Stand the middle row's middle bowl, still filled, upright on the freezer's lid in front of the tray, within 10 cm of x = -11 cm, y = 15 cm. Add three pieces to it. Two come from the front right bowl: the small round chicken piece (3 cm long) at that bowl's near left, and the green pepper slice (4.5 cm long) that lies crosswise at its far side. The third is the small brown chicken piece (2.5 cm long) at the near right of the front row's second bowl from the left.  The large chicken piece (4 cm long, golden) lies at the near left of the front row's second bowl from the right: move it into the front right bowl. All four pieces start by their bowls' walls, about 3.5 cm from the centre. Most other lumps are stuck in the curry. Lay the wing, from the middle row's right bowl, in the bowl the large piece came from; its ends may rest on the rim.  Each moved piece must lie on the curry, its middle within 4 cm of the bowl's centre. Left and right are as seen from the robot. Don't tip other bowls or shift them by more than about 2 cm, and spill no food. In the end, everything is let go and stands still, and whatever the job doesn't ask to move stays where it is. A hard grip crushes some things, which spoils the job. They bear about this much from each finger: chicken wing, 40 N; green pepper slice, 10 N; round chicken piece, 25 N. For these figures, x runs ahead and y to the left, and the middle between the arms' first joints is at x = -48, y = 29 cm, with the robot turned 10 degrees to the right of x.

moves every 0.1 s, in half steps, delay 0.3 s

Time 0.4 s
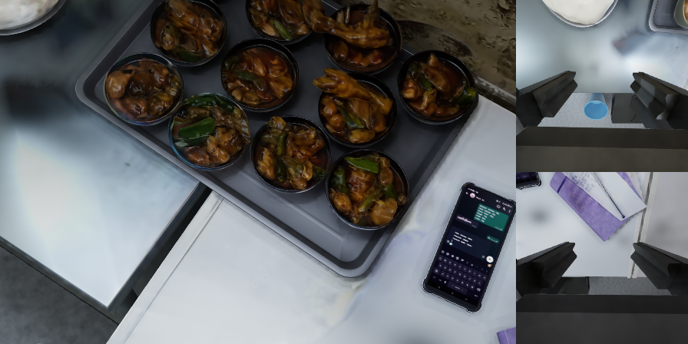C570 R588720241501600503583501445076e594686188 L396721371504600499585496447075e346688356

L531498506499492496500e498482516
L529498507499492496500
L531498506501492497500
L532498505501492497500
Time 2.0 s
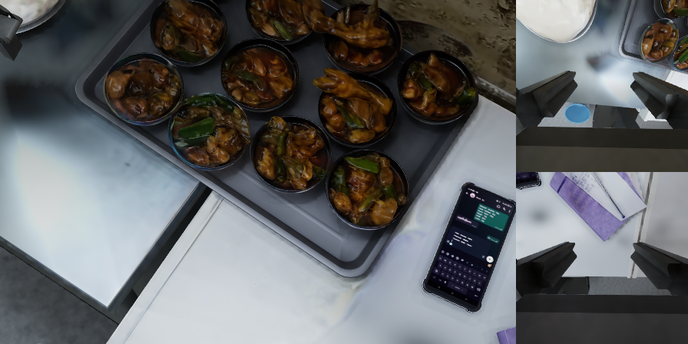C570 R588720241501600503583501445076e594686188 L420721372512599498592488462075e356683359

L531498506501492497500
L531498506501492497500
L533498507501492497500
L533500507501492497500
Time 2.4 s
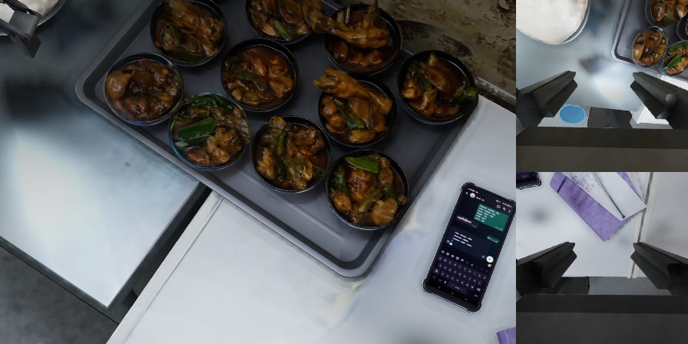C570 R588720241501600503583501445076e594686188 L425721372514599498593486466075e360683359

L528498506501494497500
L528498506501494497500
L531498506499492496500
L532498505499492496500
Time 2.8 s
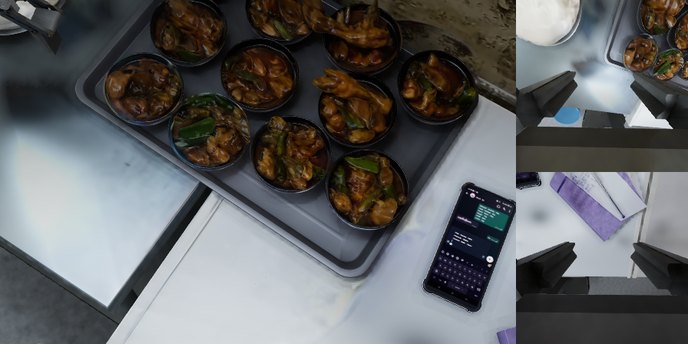C570 R588720241501600503583501445076e594686188 L431721372516599498594484470075e364683358

L532498508501492497500
L532498508501492497500
L531498506501492497500
L531498506501492497500
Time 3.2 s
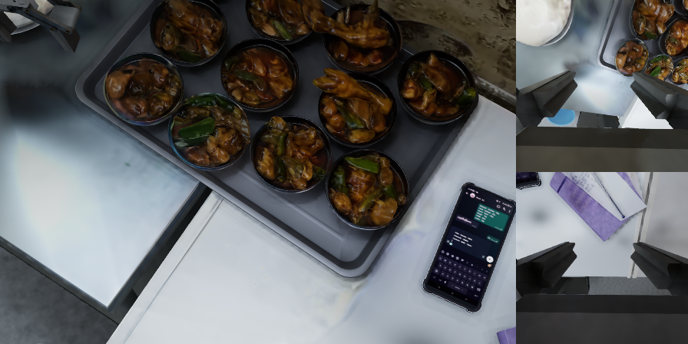C570 R588720241501600503583501445076e594686188 L437721373518598498595482475075e367682357

L529498507501492497500
L529498507501492497500
L531498506499494496500
L532498505499494496500
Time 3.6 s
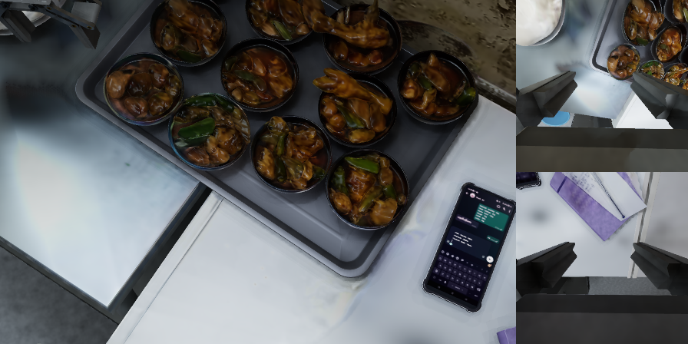C570 R588720241501600503583501445076e594686188 L443721373520598498596480479075e371682357

L531498506501492497500
L531498506501492497500
L532498508501492497500
L532498508501492497500
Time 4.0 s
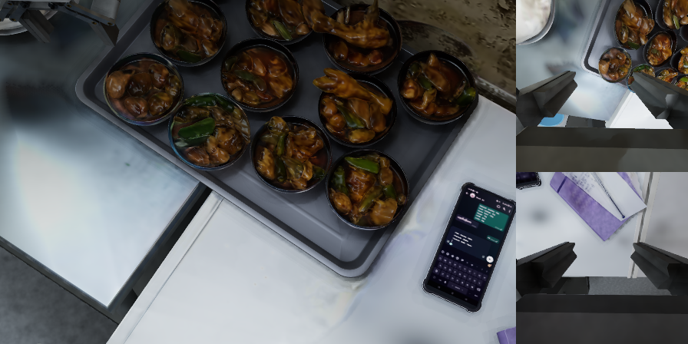C570 R588720241501600503583501445076e594686188 L449721373522598499596478483075e374681356

L528498506501492497500
L528498506501492497500
L531498506501494497500
L532496508501494497500
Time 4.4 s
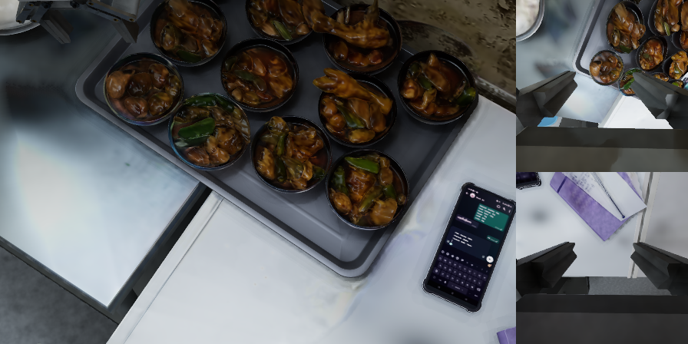C570 R588720241501600503583501445076e594686188 L455721374524597499596476488075e378680355

L532496508499492496500
L531498506499492496500
L531498506499492498500
L531498506501492497500
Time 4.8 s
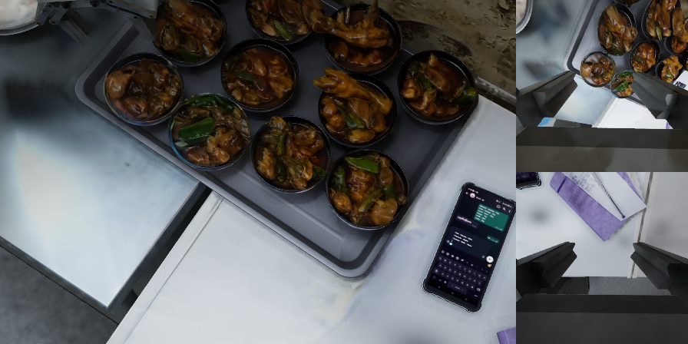C570 R588720241501600503583501445076e594686188 L461721374526597499596474492075e382679354

L529498507501492497500
L527498508501492497500
L531496506499490496500
L531498506499488496500
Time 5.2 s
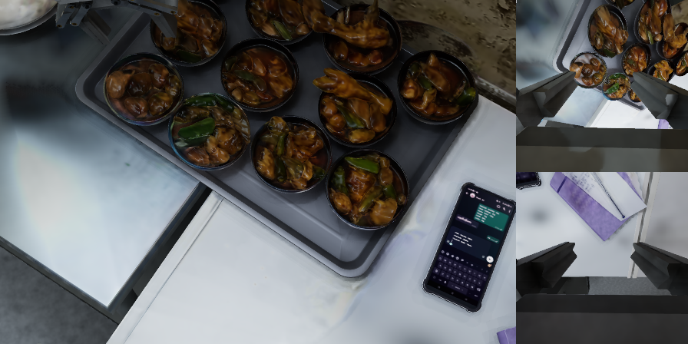C570 R588720241501600503583501445076e594686188 L467721374527596500596473497075e385678353

L532498508501488494500
L532498508501488494500
L526498507499490496500
L526502507501494497500
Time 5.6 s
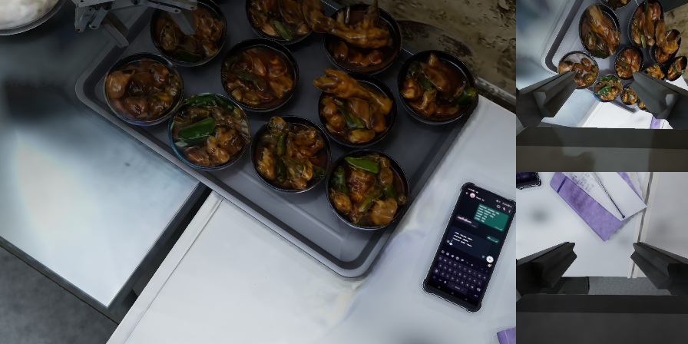C570 R588720241501600503583501445076e594686188 L473721375530595501595470504075e388678352

L529506507
L529506507
L529506507
L528506506
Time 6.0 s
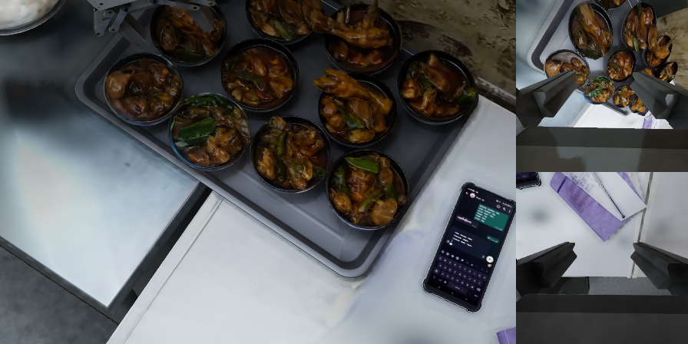C570 R588720241501600503583501445076e594686188 L478722375532595502594468508075e391677350

L529506507
L529506507
L519504507500496500500
L516506506
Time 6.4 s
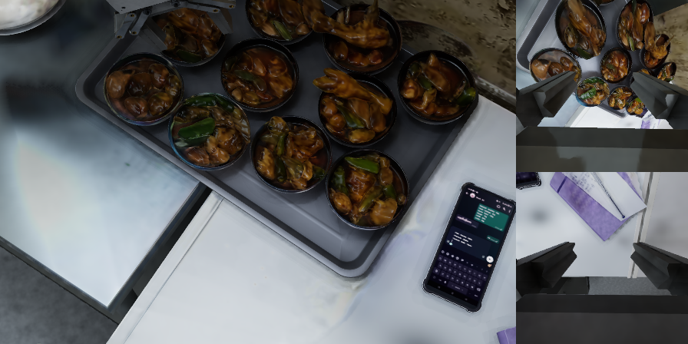C570 R588720241501600503583501445076e594686188 L484724375532595502594468509075e394675349

L519510507
L518510505
L516510506
L514510507
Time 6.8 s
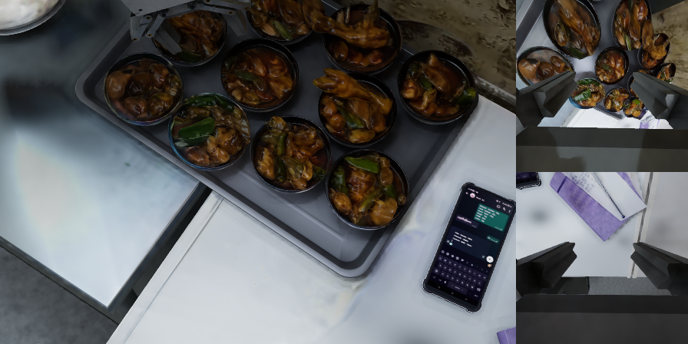C570 R588720241501600503583501445076e594686188 L488726375532595502594468510075e397674348

L514508507
L513506506
L511506505
L509504506
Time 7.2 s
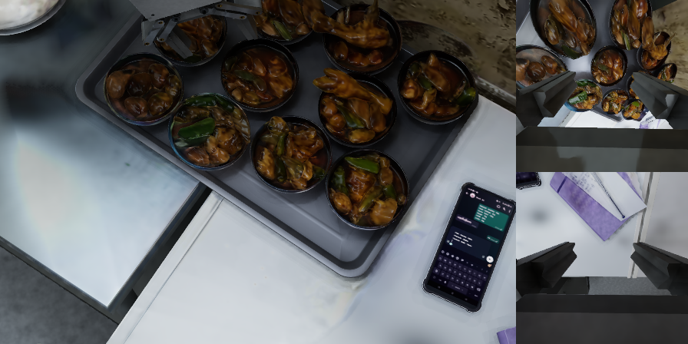C570 R588720241501600503583501445076e594686188 L491729375532595502594468510075e399673347

L507502507
L507502507
L507504507
L507504507
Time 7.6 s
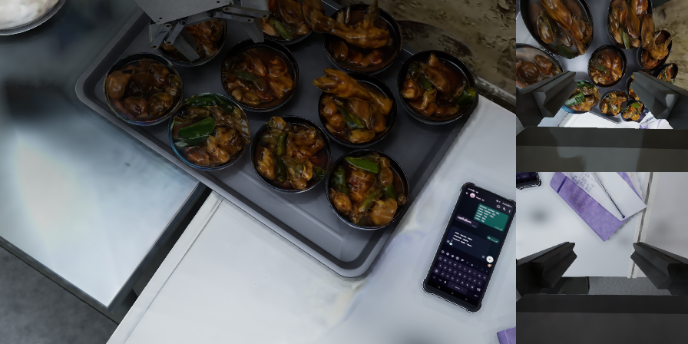C570 R588720241501600503583501445076e594686188 L492730375532595502594468510075e400673347

L507502507
L506502506
L506502506
L506502506
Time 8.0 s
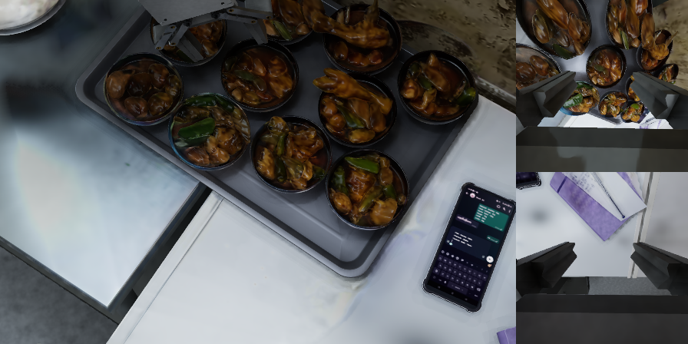C570 R588720241501600503583501445076e594686188 L494731376532595502594468510075e401672346

L504502507
L504500507
L507500507
L506502506
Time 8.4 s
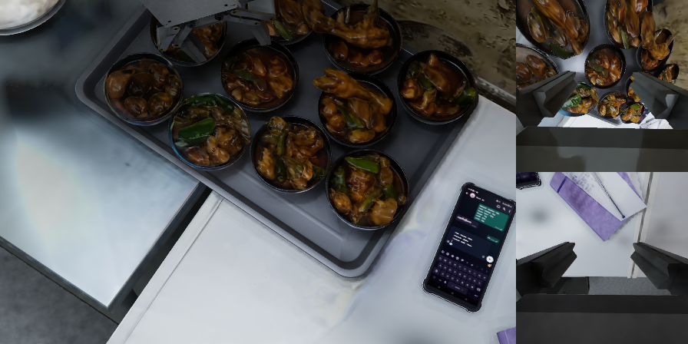C570 R588720241501600503583501445076e594686188 L494732375532595502594468510075e401672346

L504502507
L504502507
L504500507
L504500507
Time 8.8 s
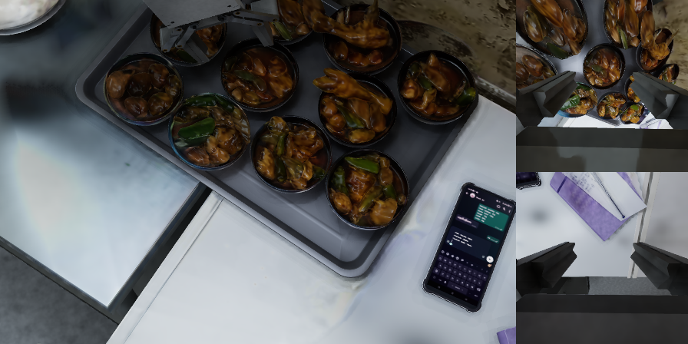C570 R588720241501600503583501445076e594686188 L495733376532595502594468510075e402672346

L504502507
L504500507
L503498508
L502498506
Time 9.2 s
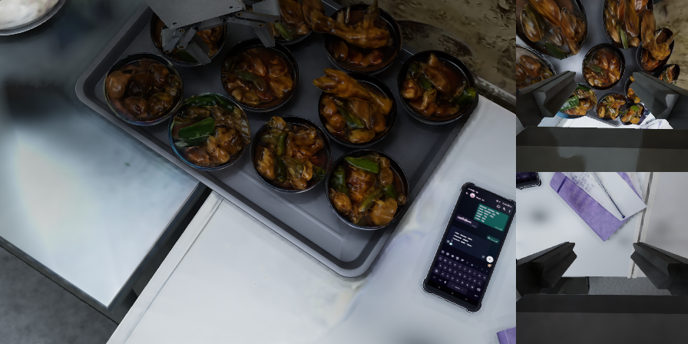C570 R588720241501600503583501445076e594686188 L496733376532595502594468510075e402672345

L502498506
L502498506
L502498503
hold
hold
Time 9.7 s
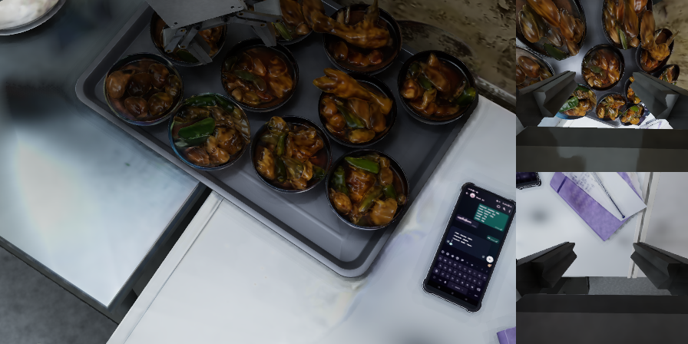C570 R588720241501600503583501445076e594686188 L496733376532595502594468510075e402671345

hold
L490506499500500500460
L478514500500500500460
L477516501500500500460
L486510500500500500470
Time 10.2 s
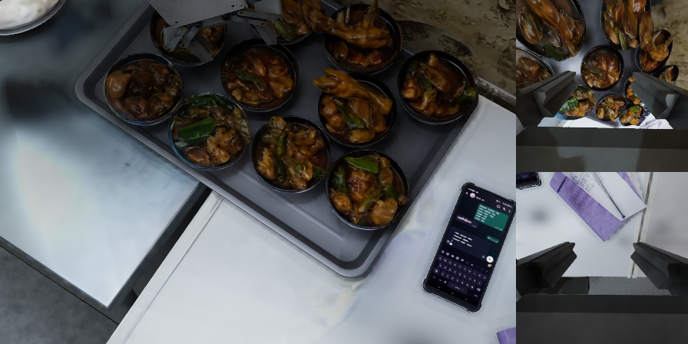C570 R588720241501600503583501445076e594686188 L497733376533594503594467510065e402672345

L487508499500500500489
L483512497
L483512497
L484512498
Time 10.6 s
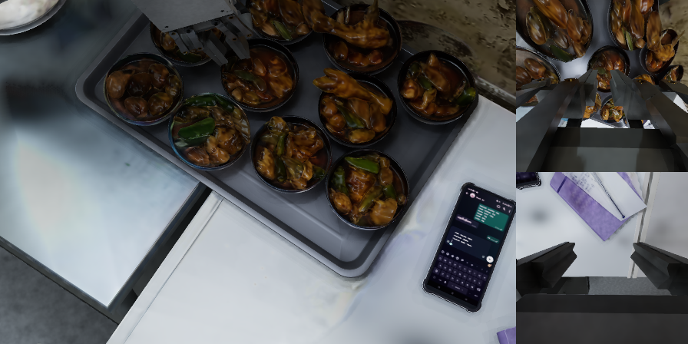C570 R588720241501600503583501445076e594686188 L493735376532595503594468509015e398675345

L486510497
L489506498
L493508500
L494512499
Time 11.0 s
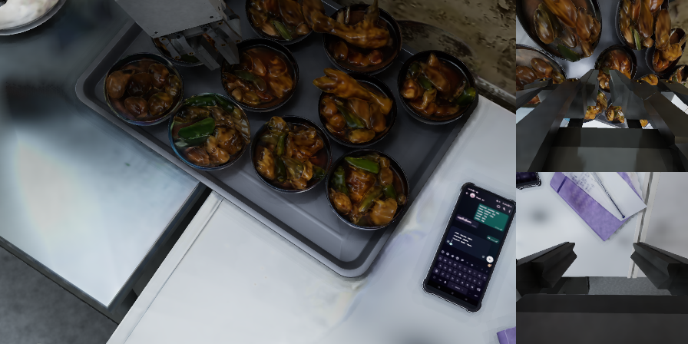C570 R588720241501600503583501445076e594686188 L489738375532595503594468509015e396678345

L494512499
L496508498
L496508498
L497508499
